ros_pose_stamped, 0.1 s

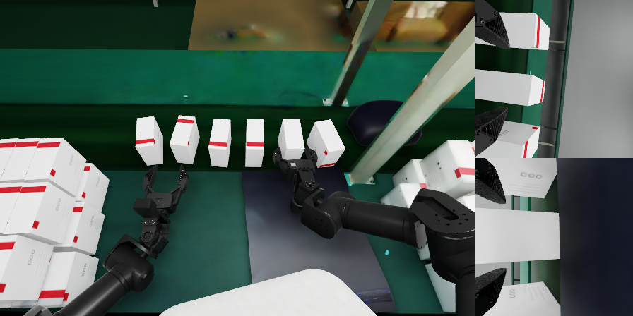R 651 -179 72, 91 1 -42, -1 100 0, 89. L 553 250 109, 100 -2 -2, -2 -100 8, 83. Camera 152 17 856, 50 0 -87, 1 -100 0
right_pose: {position: {x: 0.6507, y: -0.1795, z: 0.0723}, orientation: {x: -0.007, y: 0.843, z: 0.002, w: 0.538}}
right_gripper: {position: 0.0892}
left_pose: {position: {x: 0.5535, y: 0.2501, z: 0.1090}, orientation: {x: 0.715, y: 0.019, z: 0.698, w: 0.035}}
left_gripper: {position: 0.0829}

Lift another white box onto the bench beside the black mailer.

right_pose: {position: {x: 0.6507, y: -0.1795, z: 0.0723}, orientation: {x: -0.005, y: 0.842, z: 0.004, w: 0.539}}
right_gripper: {position: 0.0497}
left_gripper: {position: 0.0835}
